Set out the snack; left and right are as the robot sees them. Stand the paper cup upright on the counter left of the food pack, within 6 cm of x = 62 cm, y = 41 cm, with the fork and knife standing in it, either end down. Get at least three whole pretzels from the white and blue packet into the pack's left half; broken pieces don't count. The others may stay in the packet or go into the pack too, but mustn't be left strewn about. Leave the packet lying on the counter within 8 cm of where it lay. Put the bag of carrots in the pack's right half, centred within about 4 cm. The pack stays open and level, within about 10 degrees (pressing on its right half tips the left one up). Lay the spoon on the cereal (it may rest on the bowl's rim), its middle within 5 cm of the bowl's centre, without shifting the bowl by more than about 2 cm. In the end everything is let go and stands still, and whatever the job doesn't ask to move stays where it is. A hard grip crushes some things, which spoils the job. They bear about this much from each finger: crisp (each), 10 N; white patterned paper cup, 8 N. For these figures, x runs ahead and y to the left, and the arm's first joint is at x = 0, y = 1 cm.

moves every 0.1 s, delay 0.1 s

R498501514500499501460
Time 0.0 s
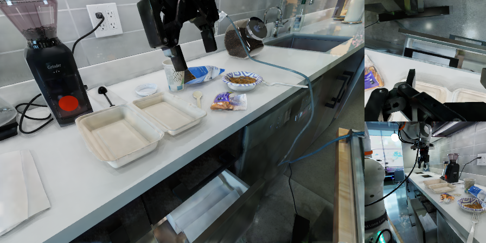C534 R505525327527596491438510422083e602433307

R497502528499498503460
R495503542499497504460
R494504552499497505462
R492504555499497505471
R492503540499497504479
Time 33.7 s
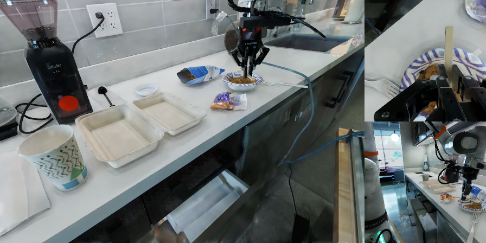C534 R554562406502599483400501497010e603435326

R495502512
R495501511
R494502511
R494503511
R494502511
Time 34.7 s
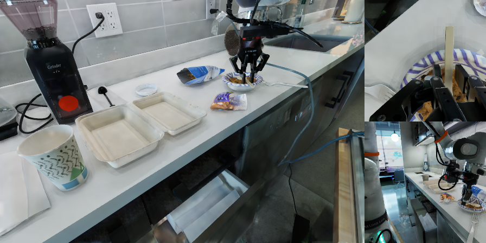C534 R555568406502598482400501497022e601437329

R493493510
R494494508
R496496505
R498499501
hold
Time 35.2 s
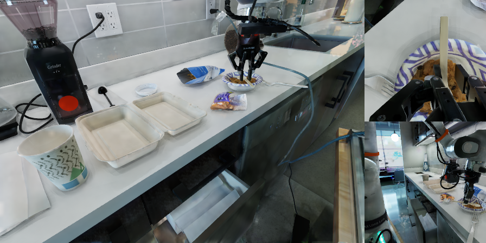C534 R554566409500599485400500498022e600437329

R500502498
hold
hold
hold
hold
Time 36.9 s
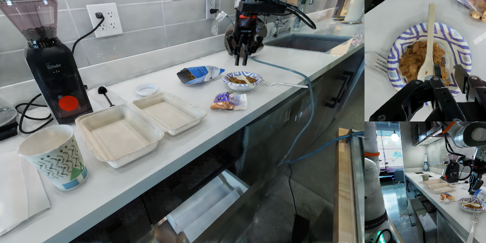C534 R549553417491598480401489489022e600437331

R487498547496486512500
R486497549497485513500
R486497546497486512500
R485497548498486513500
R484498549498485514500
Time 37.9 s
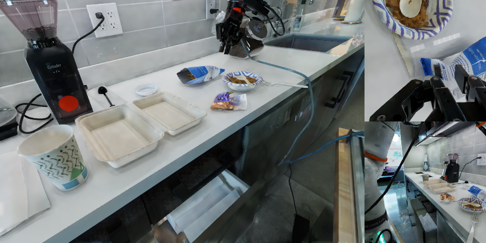C534 R538549445468589466418456462022e591454357

R490517537500490513500
R491517534501490512500
R492515531501491511500
R496510524501494508500
R497509521501496507500
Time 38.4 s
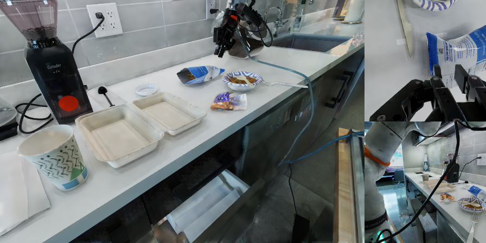C534 R535554454461583461430445454022e591467369

R498508518501496506500
R498507516501497506500
R499508516501497506500
R500508515501497506500
R500509515501497506500
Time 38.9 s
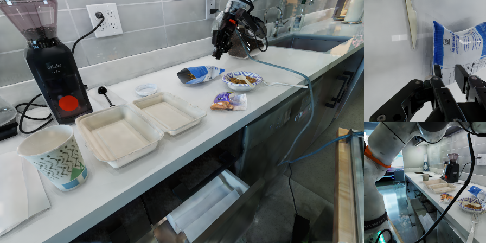C534 R533556457458581459435442451022e592473373

R500509515501498506500
R501506513501498505500
R502504511502499503500
R502502509502500503500
R502500508
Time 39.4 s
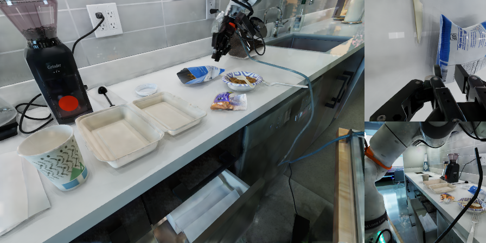C534 R533559460456579458439439450022e592478376

R502500507
R503500507
R503501507
R502502506
R500502504
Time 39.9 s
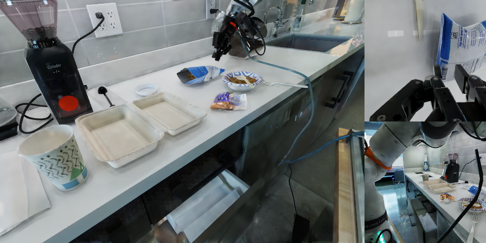C534 R533559461455579458440438449022e593479376

R498502503
R498501501
hold
hold
hold
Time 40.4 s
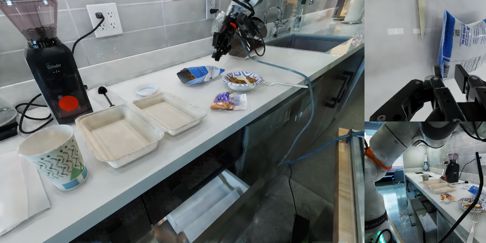C534 R533559462454579459440438449022e593479377

hold
R495509495
R490518490
R487525486
R485529482
R488524482
R492518484
R497510488
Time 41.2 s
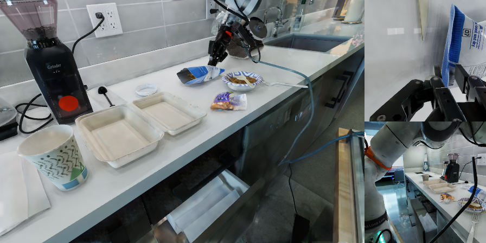C534 R528568459454579460440439449022e591480376

R501504491
R502500493499500500478
R503499494499500500478
R503498494499500500480
R503498494499500500489
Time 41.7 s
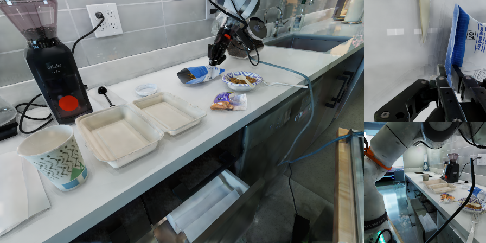C534 R527570458454579459440439449008e590480376

R503498494499500500495
R503498494499500500495
R503498494500499500495
R502498496
R501498498
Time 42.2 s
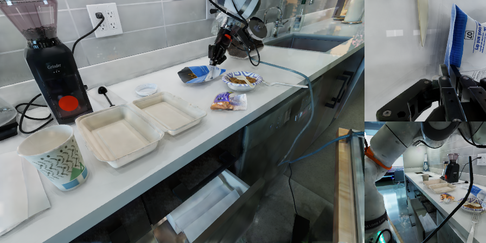C534 R527570457454579459440438449005e590479376

hold
hold
R500491502
R500483502
R500469501
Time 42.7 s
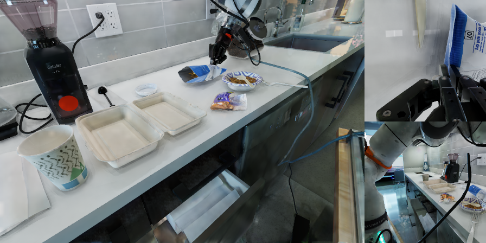C534 R528568456454579459440438448005e591477375

R500457500
R501457498
R502461498498501498495
R503476499497501498495
R504490499497500497495
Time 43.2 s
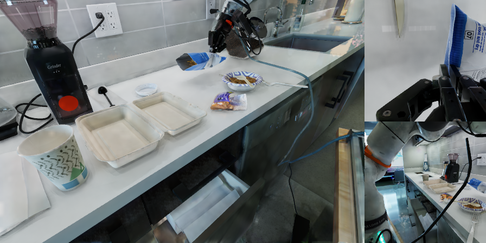C534 R527556457453579461442439447005e592472372

R504499499497500497495
R504502500497500497495
R503503501497500497495
R503503501498500497495
R503503502498500497495
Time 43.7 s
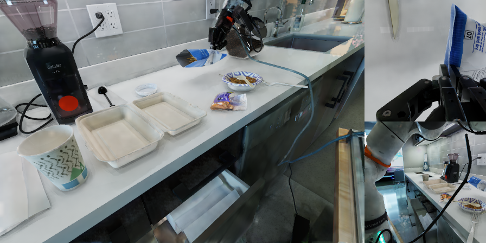C534 R527552456453578460441438448005e592471372

R502502504
R501502504
R500502504
R499501503
hold
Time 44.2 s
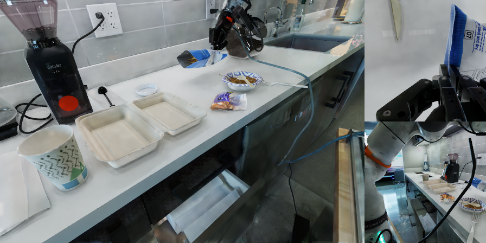C534 R528553456455579458439439449005e592473373

hold
hold
hold
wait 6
R495497486500503498495
R490494473500507495495
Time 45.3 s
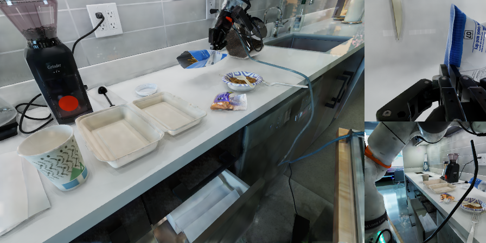C534 R527553457455579458439439449005e591473372

R486491460500510493495
R484487451501512491495
R486485445501512490495
R494489456502510492495
R498490456502510493495
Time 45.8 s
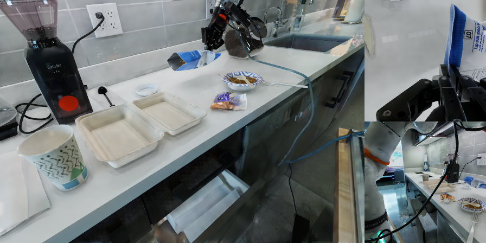C534 R520550446458582462430443457005e589462364

R499492456502512493495
R497493452502514492495
R499494460502511493495
R498493458502511493495
R497492457502512493495
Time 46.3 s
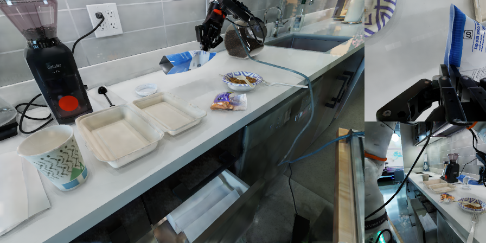C534 R515546432461586466420450466005e589450351

R496491454502514493495
R498493462503511494495
R498492460503511494495
R497492458503513494495
R495491454503514494495
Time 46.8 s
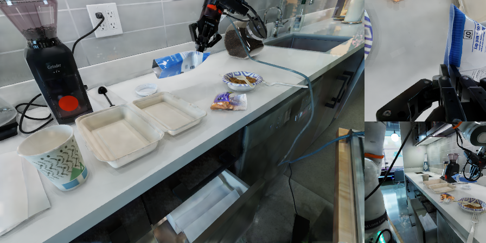C534 R510543418464589472412458477005e591443340

R497493462503511495495
R497492460503511495495
R496492460503513495495
R494492456503514495495
R497493464503511496495
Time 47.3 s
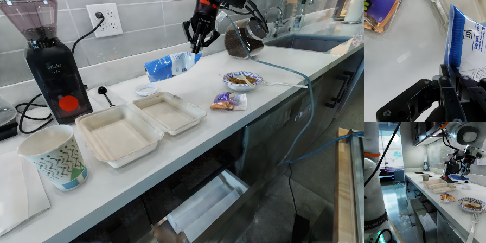C534 R505540405468592477407465489005e595438330

R497493462503512496495
R496492461503513496495
R494492457504514496495
R496493465503511497495
R496493463503512497495
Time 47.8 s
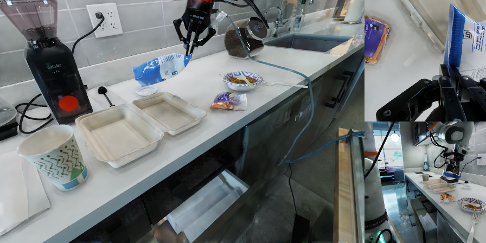C534 R500537391472594483404472502005e599435321

R496492463503513497495
R494492460504514496495
R496494467504511497495
R496493465504512498495
R495493464504513498495
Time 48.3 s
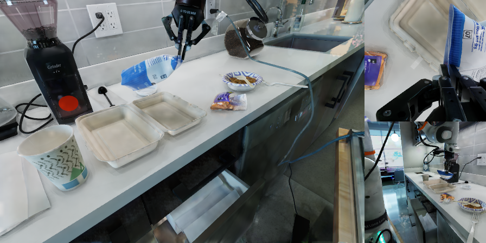C534 R496533378476596489404477514005e602433315

R494492460504514497495
R496494468503511498495
R495494467503511499495
R494494466504513499495
R492493461504514498495
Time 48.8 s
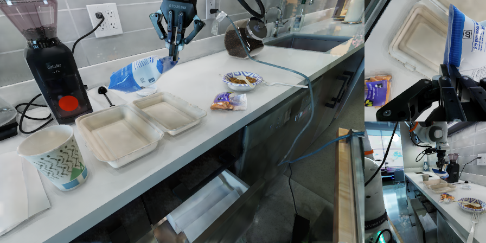C534 R491530364479598495406481528005e605433309

R494494468503511499495
R494494466503511499495
R494495466503513498496
R493495461504514498495
R495496468503511498496
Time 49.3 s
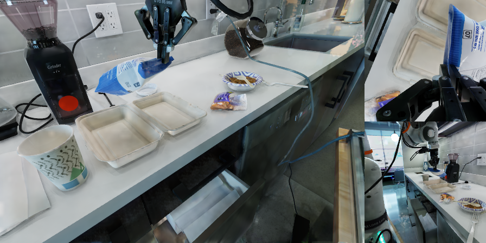C534 R486527350482598502411483542005e606432305

R494499467503511498496
R493503466503513498496
R490506462503515497496
R491505470502512498496
R487515474500511495496
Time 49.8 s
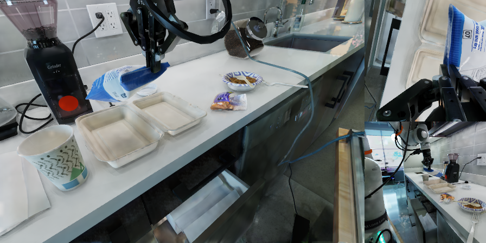C534 R482528336485598510418482555005e605433303

R484524479499512493496
R483526484498511493496
R478522493493507488496
R475516502488504483496
R474507508486502483496
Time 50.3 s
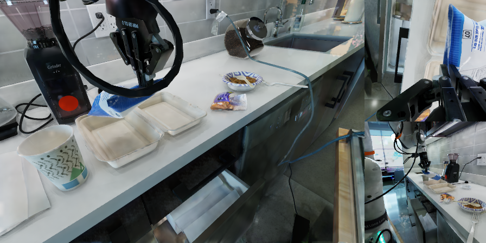C534 R479534329496599511424490565005e597434307

R472502511486501484496
R476500509487500486496
R480498506488499487496
R482495503488498488496
R484493501489498489496
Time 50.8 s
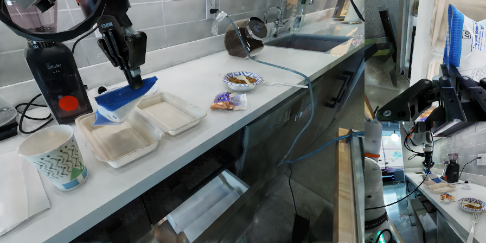C534 R474533333516599497428513568005e580441319

R484492499489497490496
R484493497489497490496
R486494495489497491496
R488495493490497492496
R491497491491497493496
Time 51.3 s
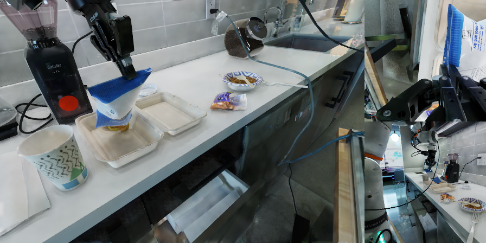C534 R471529335528595488431529566004e570448326

R493497489492497494496
R496497485492497495496
R499496483493497496496
R501496481493498496496
R502496479492498496496
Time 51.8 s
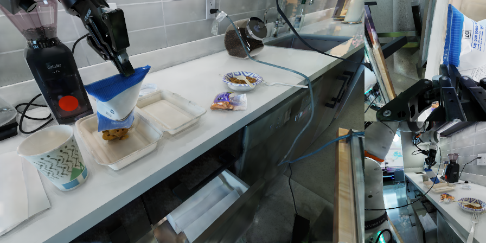C534 R471528333535592484433537564004e564453328

R502495478492499496496
R502496478492499496496
R502495478492499497496
R501494478492500497496
R501488479493500498496
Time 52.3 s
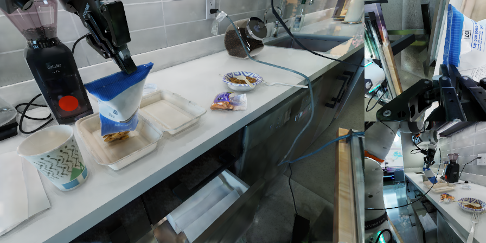C534 R474526330540590481434542562004e563454328

R500483480494500498496
R499479482494500499496
R499477483495500499496
R498484485495500500496
R497491486495500500496
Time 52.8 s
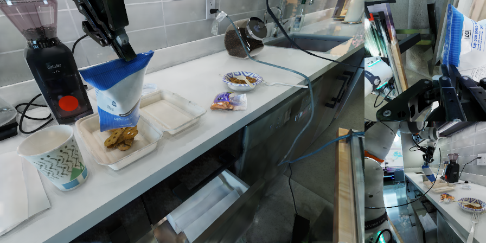C534 R475519327542588480435545561004e563454327

R497497486495500500496
R497500486495500500496
R497500486495500500496
R497500487495500500496
R498501490496500500496
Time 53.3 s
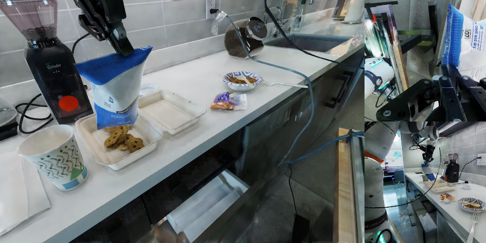C534 R475517326542588478435546560004e563454327

R498501494
R499501498
hold
hold
hold
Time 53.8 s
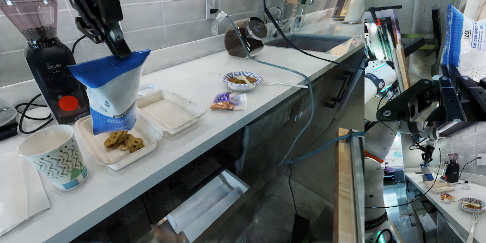C534 R475517324542587475435548559004e562455327

hold
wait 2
R502488505499498501496
R504476510498497503496
R507472523496494508496
R511472533494491512496
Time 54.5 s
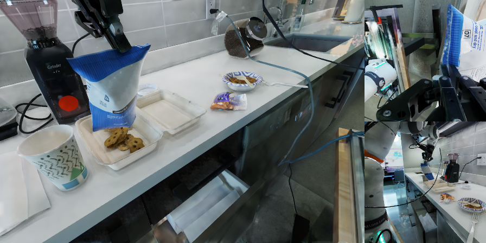C534 R475515324542587475434548558004e562455327

R515476537494491512496
R518488541494490513496
R520501541495489514496
R520510537496489513496
R522517537497489513496
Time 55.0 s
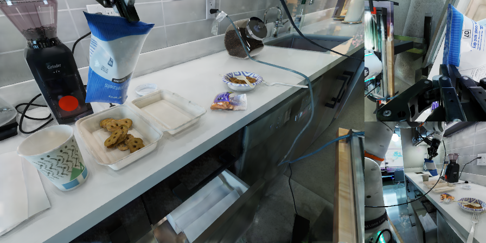C534 R477507340531591471421541545004e570450330

R523520537497489514496
R524522538497489514496
R526523539498489514496
R526524539498489514496
R526524538499489514496
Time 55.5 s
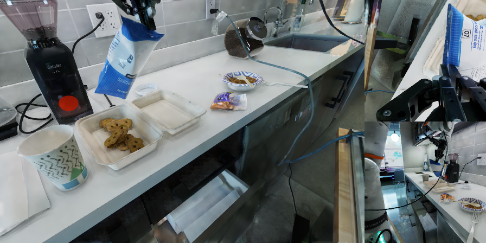C534 R482512355520593468410530531004e579445332

R521518525500492510496
R521518525500492510496
R520518527500491512496
R521521533500490514496
R519517525501493510496
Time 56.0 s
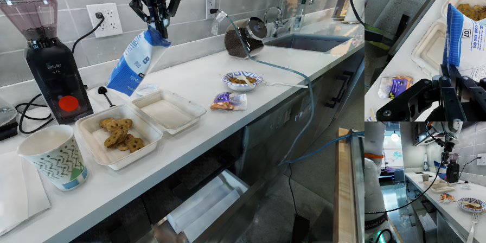C534 R486518367511593466404519521004e584443332

R521518526501492510496
R520518527501491511496
R521520532501490513496
R518516524501492510496
R519517526501492510496
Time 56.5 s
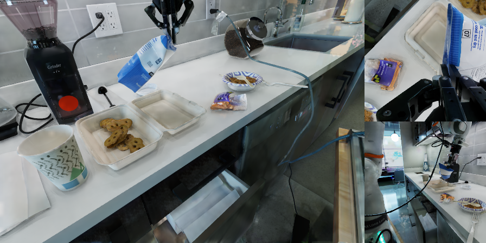C534 R491524381500593464400504509004e587442335

R518518528501491512496
R519521533501490513496
R516518525501493510496
R516520527502492510496
R514522530502491512496
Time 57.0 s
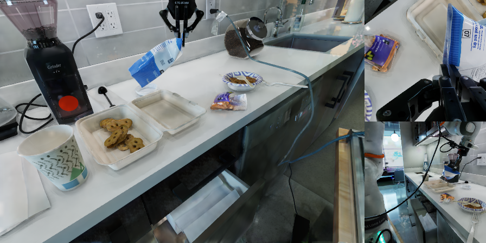C534 R497529393491593463400490499004e590443338

R515524535502490513496
R513520526501493510496
R514521528501492510496
R513521530502491512496
R513522536503490514496
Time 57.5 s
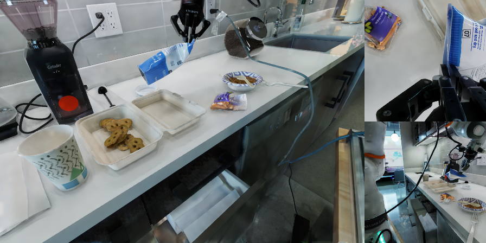C534 R501534404483591462403477489004e591444343

R510518528502493510496
R511518531502492510496
R509518534503491512496
R510520540503490514496
R508516531503493511496
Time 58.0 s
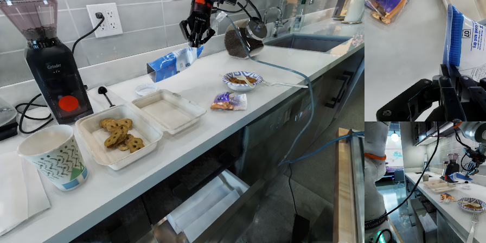C534 R506540415474588460409464479004e593448349

R509517534503493511496
R509518536504492512496
R510519541504491514496
R507516532503493510496
R508517534503493511496
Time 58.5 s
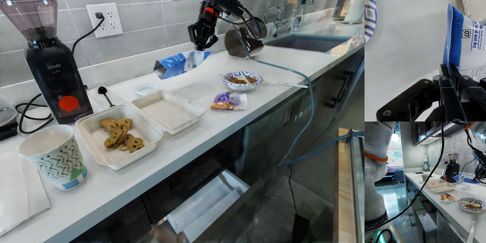C534 R510546428465585460418452470004e594453357

R508518536503492512496
R510518540504491514496
R508514530503493511496
R509517530502493511496
R508519530502492511496
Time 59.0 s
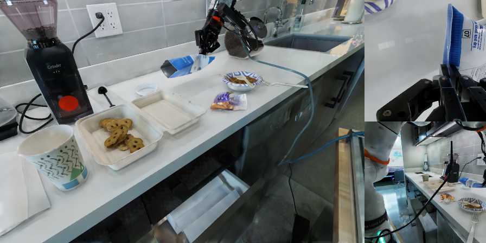C534 R514552439458581460427443462004e596460365

R507521531503492512496
R506518527502494511496
R503520518501496508496
R501519510501497505496
R498518505501497503496
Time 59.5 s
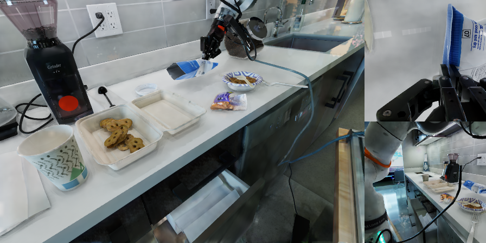C534 R518560449452577459437437455004e598470373

R497515503501498503496
R498513503
R499511504
R500510504
R499510504
